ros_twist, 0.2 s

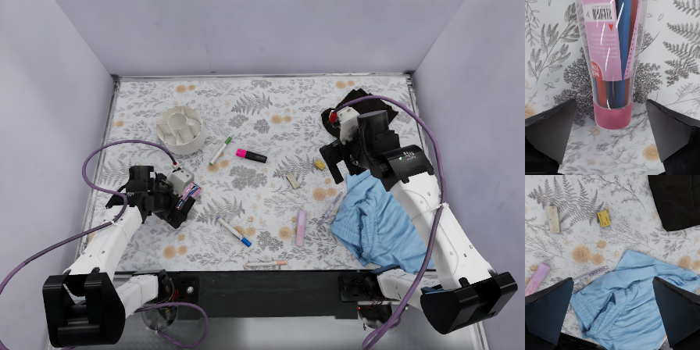R 319 -215 191, 54 18 -82, 49 -86 13, 93. L 238 288 27, 33 -27 -91, -61 -79 1, 84. Camera 4 9 896, 37 0 -93, -1 -100 -1

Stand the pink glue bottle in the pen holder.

right_twist: {linear: {x: 0.000, y: 0.000, z: 0.000}, angular: {x: 0.00, y: 0.00, z: 0.00}}
right_gripper: {position: 0.093}
left_twist: {linear: {x: 0.000, y: 0.000, z: 0.000}, angular: {x: 0.00, y: 0.00, z: 0.00}}
left_gripper: {position: 0.079}
